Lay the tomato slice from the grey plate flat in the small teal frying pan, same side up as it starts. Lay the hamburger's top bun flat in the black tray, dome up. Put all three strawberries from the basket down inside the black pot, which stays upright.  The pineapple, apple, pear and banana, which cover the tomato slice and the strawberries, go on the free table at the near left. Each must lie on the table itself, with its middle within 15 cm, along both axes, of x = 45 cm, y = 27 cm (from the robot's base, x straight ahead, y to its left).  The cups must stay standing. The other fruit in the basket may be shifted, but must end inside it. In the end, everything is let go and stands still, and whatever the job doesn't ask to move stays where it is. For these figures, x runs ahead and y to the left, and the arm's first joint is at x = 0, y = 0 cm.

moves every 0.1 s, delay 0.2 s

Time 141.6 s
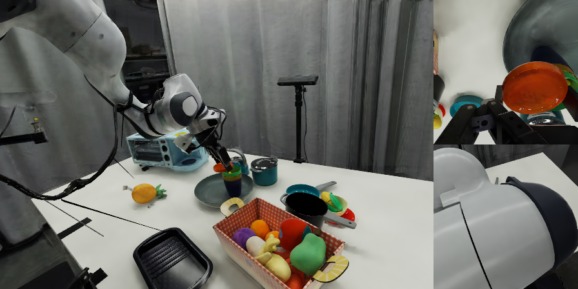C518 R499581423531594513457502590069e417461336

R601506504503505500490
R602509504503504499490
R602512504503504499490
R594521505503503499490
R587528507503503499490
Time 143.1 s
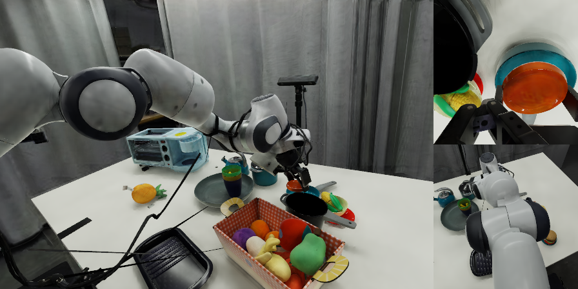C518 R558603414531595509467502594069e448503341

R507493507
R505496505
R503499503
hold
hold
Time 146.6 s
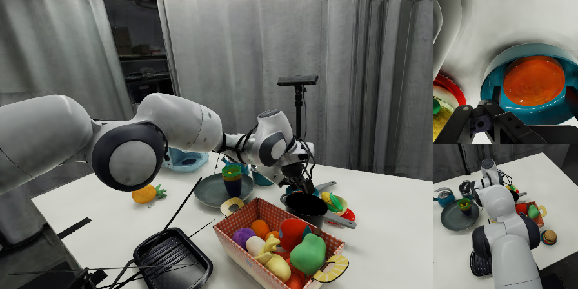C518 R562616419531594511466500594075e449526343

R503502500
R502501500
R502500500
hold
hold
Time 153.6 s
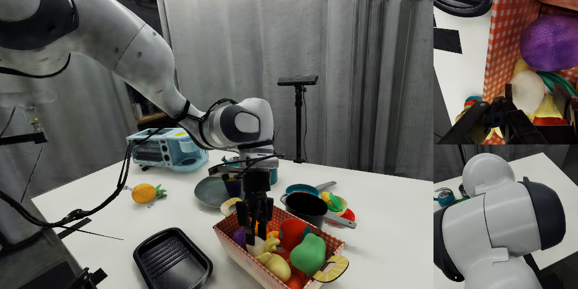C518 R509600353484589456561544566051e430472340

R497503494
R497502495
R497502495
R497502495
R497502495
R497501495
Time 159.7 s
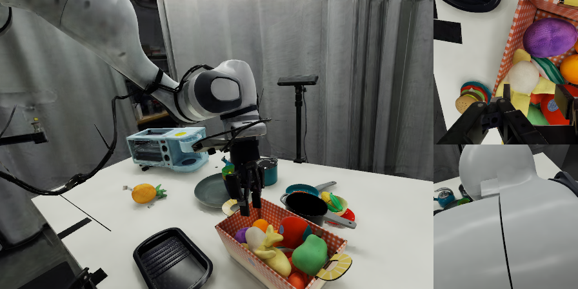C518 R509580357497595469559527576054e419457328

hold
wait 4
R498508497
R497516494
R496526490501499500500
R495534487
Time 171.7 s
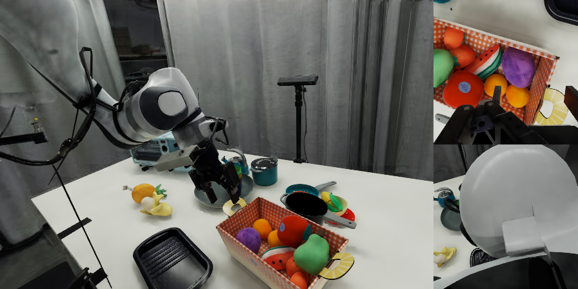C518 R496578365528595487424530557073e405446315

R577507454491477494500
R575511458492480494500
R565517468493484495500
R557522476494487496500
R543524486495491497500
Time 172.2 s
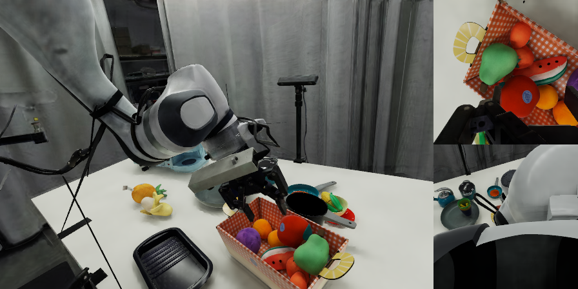C518 R519578345537592489414539534073e413449313

R533524494495493498500
R524518499496495499500
R519511502497495499500
R517506501497496499500
R515503501498496499500
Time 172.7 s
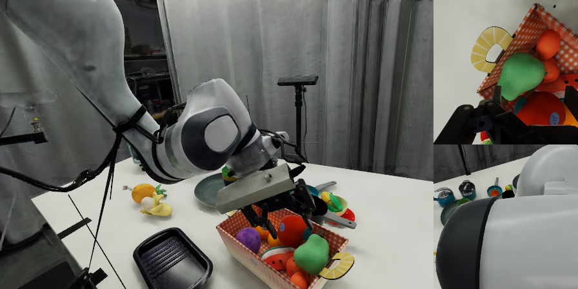C518 R528584340539591489413541527073e421453316

R514503500498496499500
R513504500498497499500
R511504500498497499500
R508504501
R505503502
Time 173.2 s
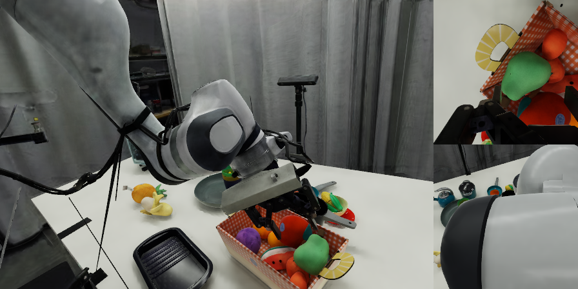C518 R530584340540591489413542525073e422454317

R502501501
hold
R499498499
R498498499
R498498499
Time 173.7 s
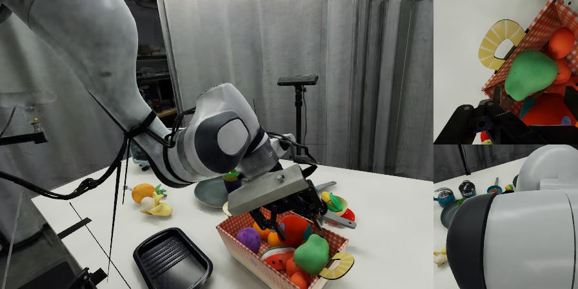C518 R533586340541591489412542522073e424456318

R498498500
R498498500
R498498500
R498498500
R498498500
R499505497500501500507
R500511494500500500507
R503519492500500500505
R506527491
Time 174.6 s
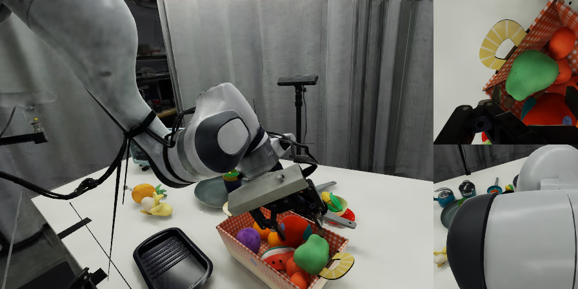C518 R533586340541590489412543523078e425456318

R509532491
R511533493
R514531495
R517528497
R514522497
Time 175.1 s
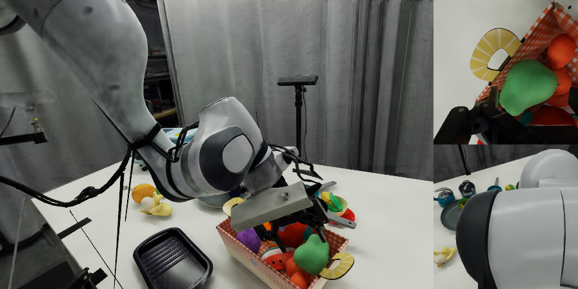C518 R533593338540591489412542523081e428459319

R510517497
R507512497
R506508498
R506505499
R506504499
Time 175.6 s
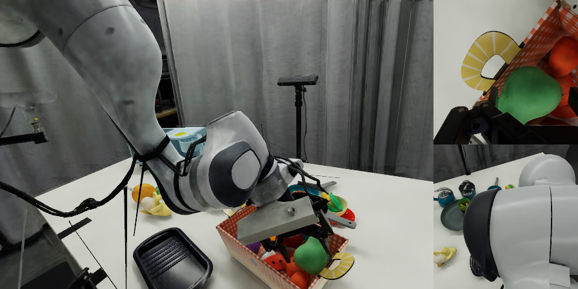C518 R535599337540591489412542523081e432463321

R506504499
R505504499
R504504500
R503503501
R502501501
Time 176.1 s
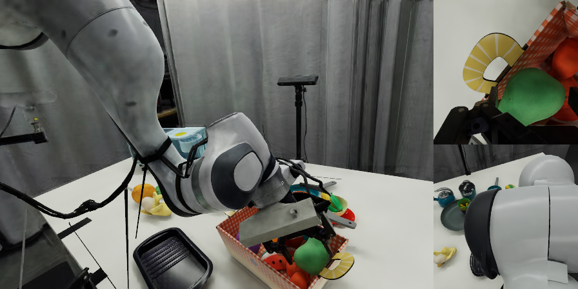C518 R536599336541591489412542523081e433463321

hold
hold
hold
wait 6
R497498501500499500460
R495497502500499500460
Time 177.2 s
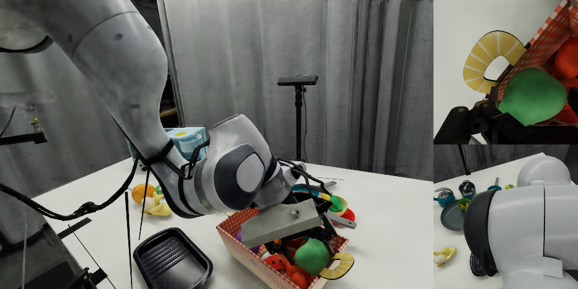C518 R537600337541590489412543523081e433464322

R495497502500499500460
R495497501500500500460
R495498499500500501460
R495498499500500501460
R495498499500500501460
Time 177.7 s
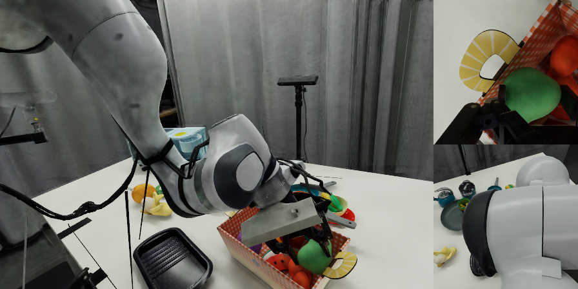C518 R537600337542590489413543522064e433464323

R495498499
R495498499
R495499499
R495499499
R495500499
R496500499
R497501499
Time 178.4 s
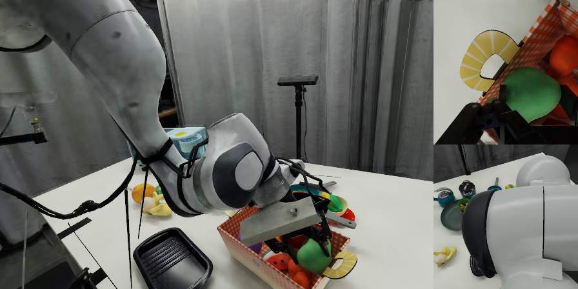C518 R536599337542590489413543522062e433464322

hold
hold
hold
hold
R496491498
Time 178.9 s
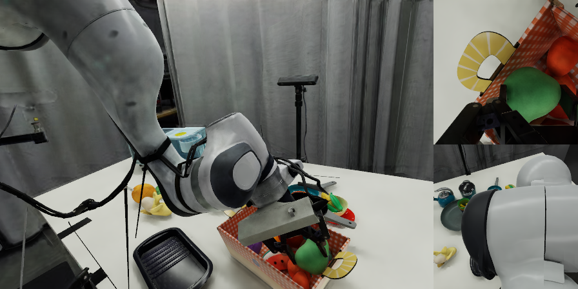C518 R535599337541591489412542523061e432463322

R492482498
R485464500
R479449503501499501490
R460444514501497503490
R442445524502496504490
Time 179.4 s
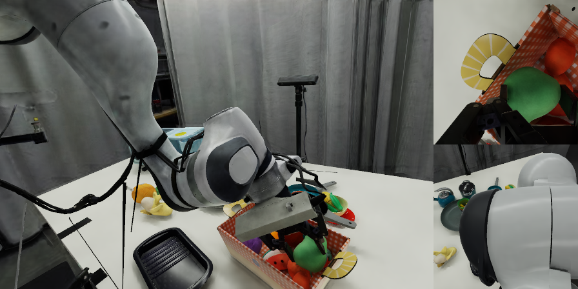C518 R534595337540591489412542522061e429460320

R425460534503496506490
R416474541503496508490
R412489544503495509490
R413498547504496510490
R415503547505496511490
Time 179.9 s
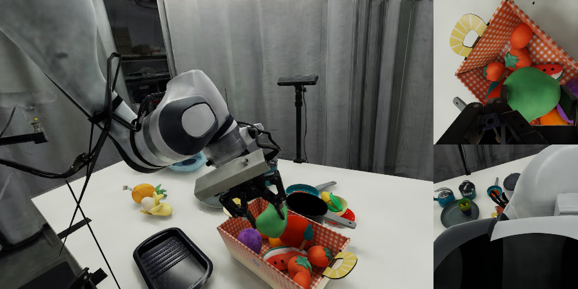C518 R513579348536593491409537516060e412448312

R417504547505496511490
R419504547504495511490
R421503547504494512490
R422502547505494512490
R422502548505494512490
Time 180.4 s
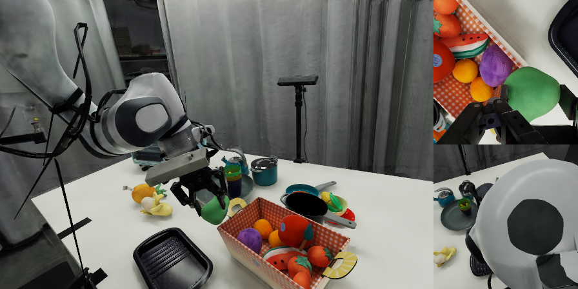C518 R482581365524597497403524509060e400444309

R423502548505494512490
R423502549505494512490
R423502550505494513490
R424502550505494513490
R424503551504494512490
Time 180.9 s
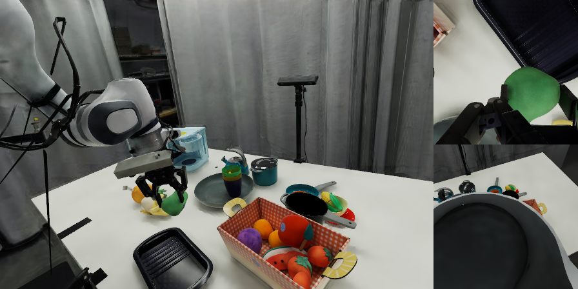C518 R452583383509600502400509500059e393443310

R425503552504494512490
R425504555504495512490
R426505558504495512490
R427509560504496512490
R427514561503496512490
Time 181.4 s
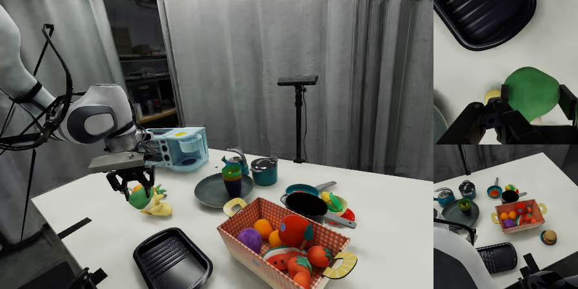C518 R421583398495600506401495489059e389443313

R429523560503497512490
R431532560503497511490
R443545554503499509490
R456556549503500508490
R474560538502502506490
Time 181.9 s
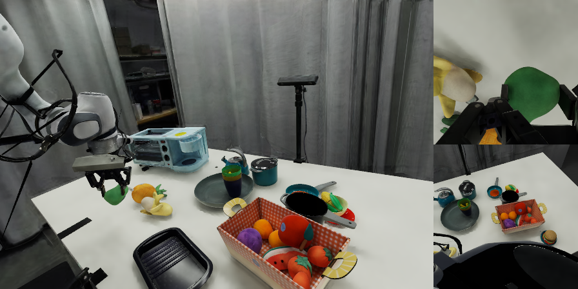C518 R393587414482598507403484480058e389446324

R489559530502503504490
R499549524502504502490
R502539521503504501490
R503525519503504501490
R503515518503504501490
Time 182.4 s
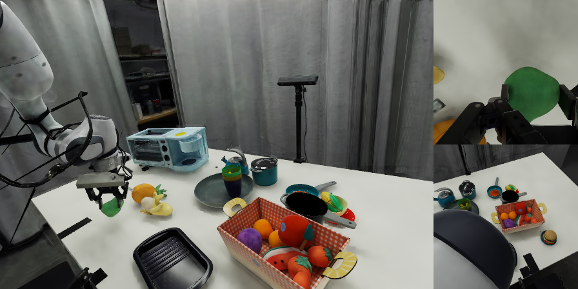C518 R383604420477597506405479478058e394455339

R503509517503504500521
R503507516503504500521
R503507514503504500521
R503507513502504500515
R502508511502503500506
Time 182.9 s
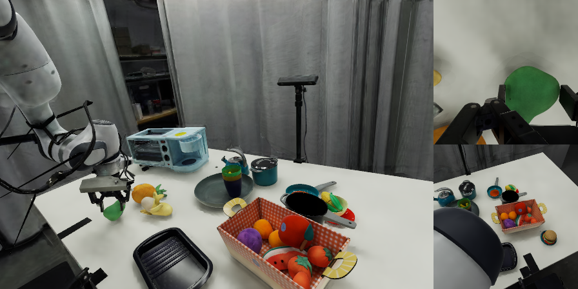C518 R383607422476597507405478478069e395457343

R502507508
R502505505
R502503502
hold
R501498499
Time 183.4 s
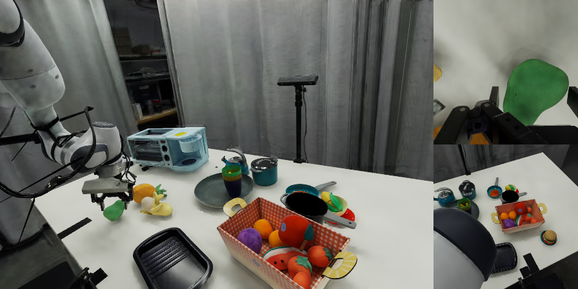C518 R383609425476597510404478480079e396459345

R501497498
R500498498
R500498498
R500498498
R500498498
R500498498
R500498498
R500498498
R500498498
R500498498
R500499497
R500499497
R500500497
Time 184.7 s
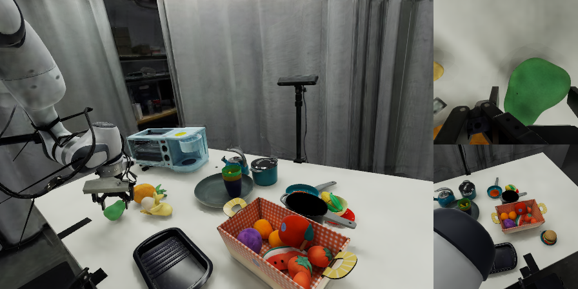C518 R384609426476597510404479480079e395459346

R500500498
hold
hold
hold
hold
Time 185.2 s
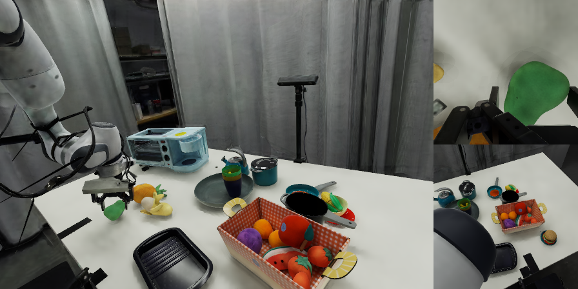C518 R384609425477597510404479480079e395459345

hold
hold
R502491496
R504482493
R510464490
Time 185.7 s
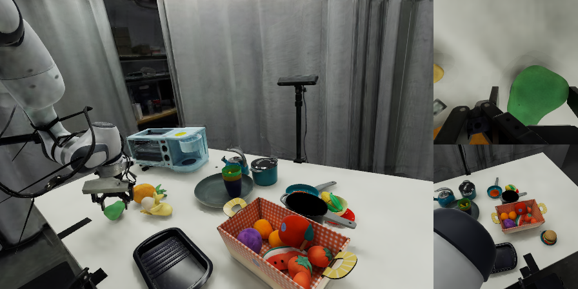C518 R384609425477597510404479480079e395458345

R515448488
R533439481498503500500
R548435475498506499500
R565446466497508498509
R574459460497510498509
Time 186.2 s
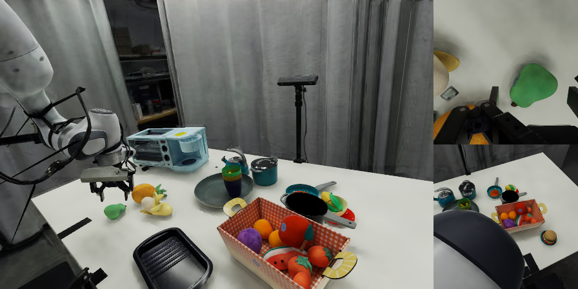C518 R389596423477597510404479482079e393452336

R579475456496511497507
R581486455496511497500
R582493456495511496500
R583496458494512496500
R583497459494512496500
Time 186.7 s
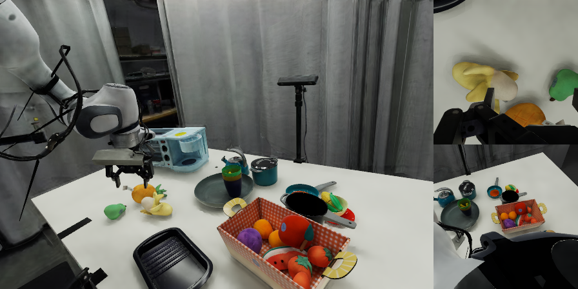C518 R416582410480597512402480497088e392445320

R583496461494513496500
R584496462494514496500
R585494464494515496500
R586494465493515496500
R587496466493516496500
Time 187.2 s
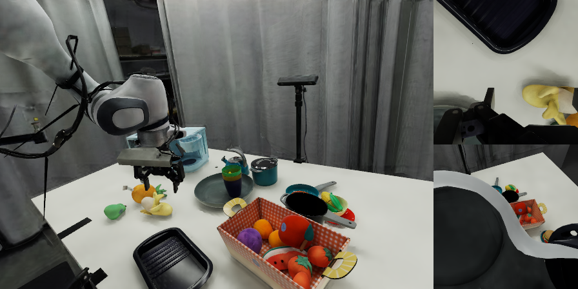C518 R447581395486598510402485515088e397445315

R589498467493516496500
R590501468492516496500
R591503467492516497500
R592504467492516497500
R594505467492515497500
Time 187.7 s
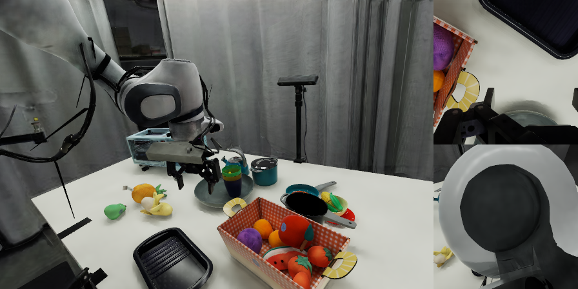C518 R476577380493599509407490535088e403446314

R594505466492514497500
R594507466492513498500
R595508466492512498500
R590513468492511499500
R585517470493509499500
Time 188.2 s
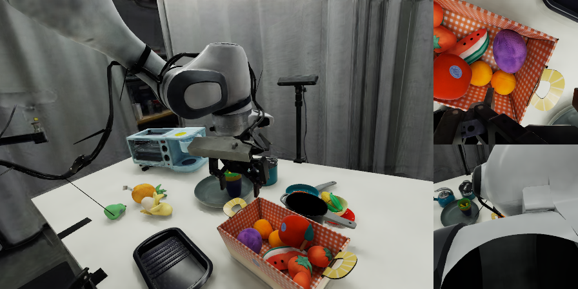C518 R506574367498600506414495551088e414451317

R571524476493506499500
R560529480494505500500
R542531488495502501500
R530530493496501501500
R520523497497500501500
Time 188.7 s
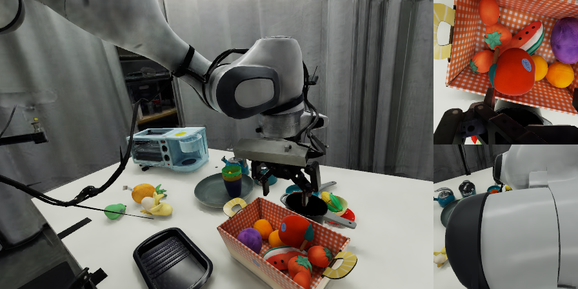C518 R530577357501600503420499560088e427459321

R514516499
R511511500
R510509499
R509508499
R509509499
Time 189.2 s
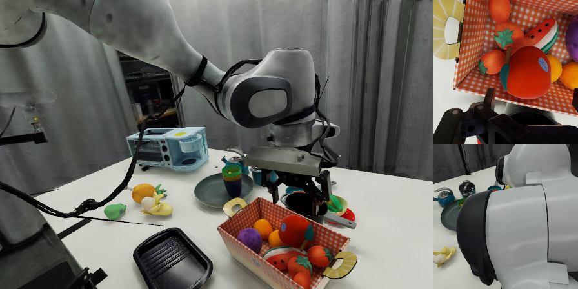C518 R534582356500600501421500561088e432463323

R508509498
R506508499
R504505499
hold
R500498499
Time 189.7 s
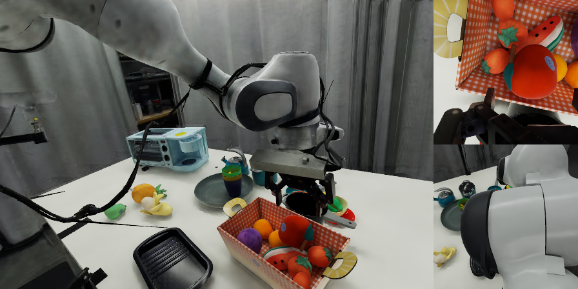C518 R536584356500600501421500561088e434465323

R499497499
R498497499
R497498499
R497498499
R497498499
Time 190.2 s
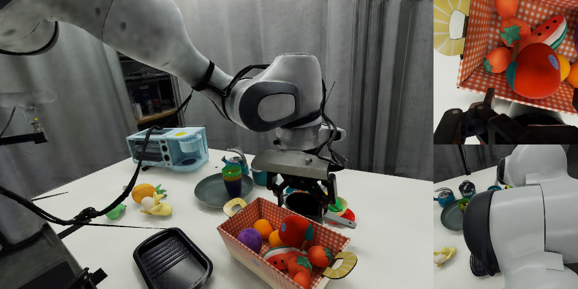C518 R537585356500600500420500560088e435466324

R497498499
R497498499
R497498499
R497498499
R497499499
R497500499
R497501499
R498501499
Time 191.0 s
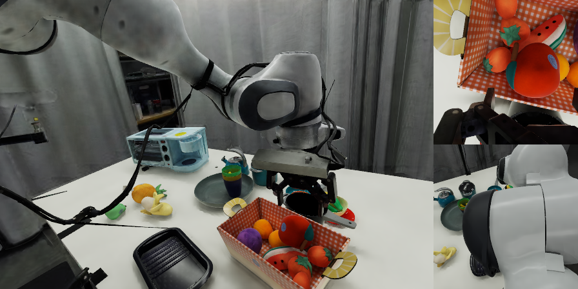C518 R537584356500600500420500560088e434466323

hold
hold
hold
R502500501
R502500501
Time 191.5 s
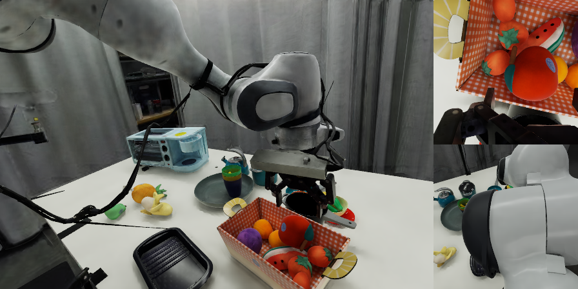C518 R536584355499600500421500561088e434465323

R499507502500502499500
R496514504500504499500
R495523504500506499500
R495531505500507499500
R498534504500505499500
R501536504500503499500
R504534504
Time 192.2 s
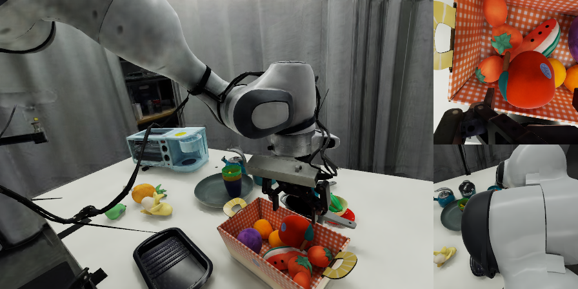C518 R533589356499600500424499565088e434466324

R506532504
R507525504
R507518503
R507512503
R507508503
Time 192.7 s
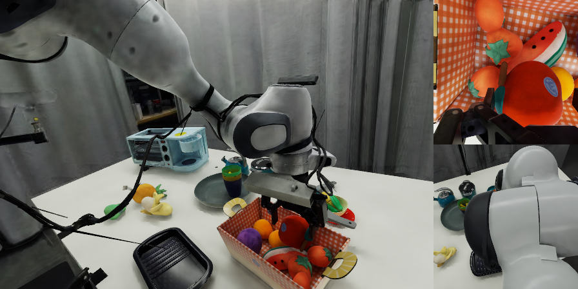C518 R532598355499600498425500566088e437469325

R506507504
R506507504
R506507504
R505505503
R505503502
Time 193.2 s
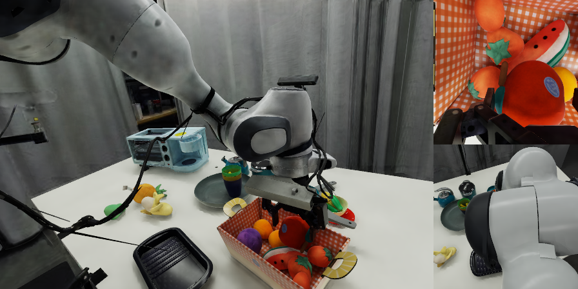C518 R532600356499600499425500566088e437470326

R504501502
R503500501
hold
hold
R499498499
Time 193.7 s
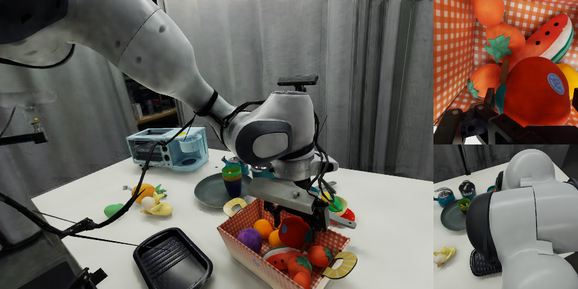C518 R534601356500600500426500567088e438471326

R499498499
R498499499
R498499500
R498499500
R498499500
R498499499
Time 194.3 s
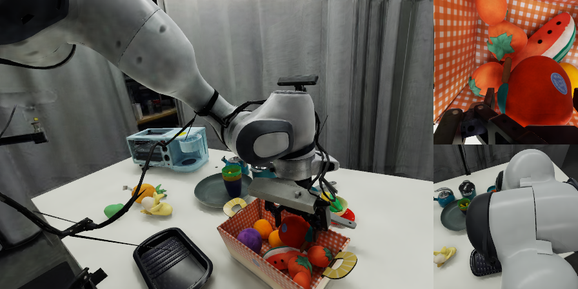C518 R534601356500600500425500566088e439472327

R498499499
R496498498499501500460
R495497498500501500460
R495497499500501500460
R495498499500501501460
R494498499500501501460
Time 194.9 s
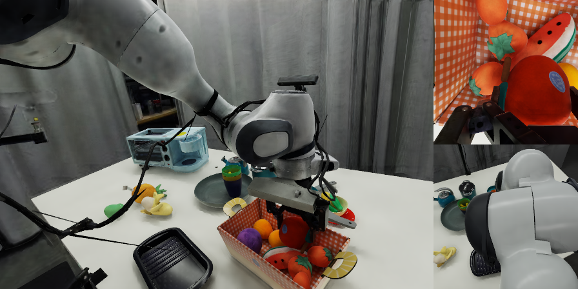C518 R534601356500600499425501566075e438472327

R495498499500501501460
R495498499500501501460
R495498499
R495498499
R496498499
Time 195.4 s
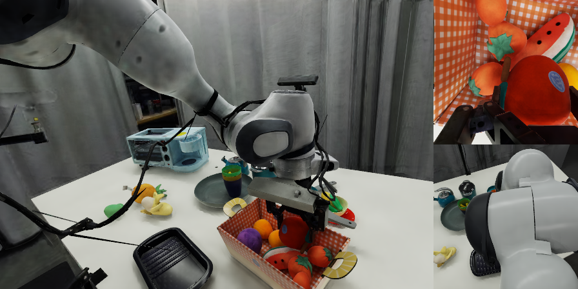C518 R534601356500600499425500566075e438471327

R496499499
R497499499
R498500499
hold
hold
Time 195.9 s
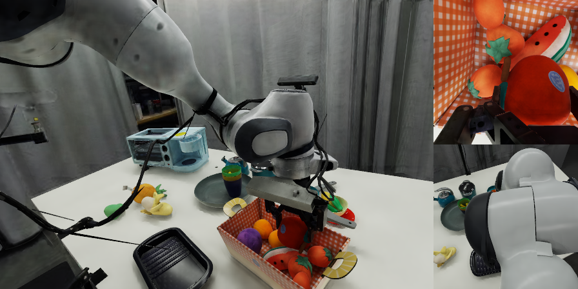C518 R533600356499600499426500567075e438471326

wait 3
R498491498
R495481495
R489462494
R484445494500499499490
R465438501499497499490
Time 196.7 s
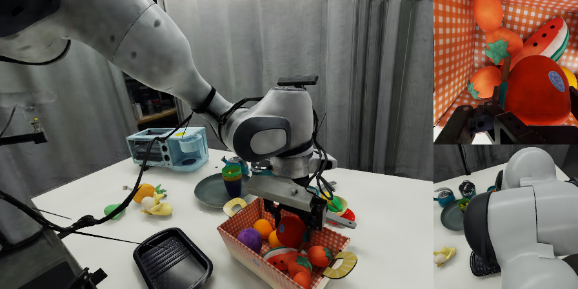C518 R532598356499600500426499567074e436469326

R446437507498495499490
R426454516498494499490
R413471522498493499490
R408489524498493499490
R410500526498492498490
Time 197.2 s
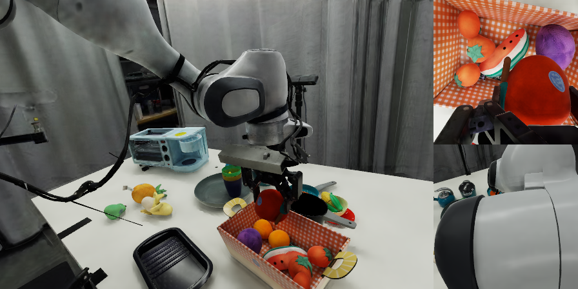C518 R518579360499600501424498565074e423456320

R415505527499492497490
R418506528499492496490
R421505529500491495490
R422504530500491495490
R423503532501491495490
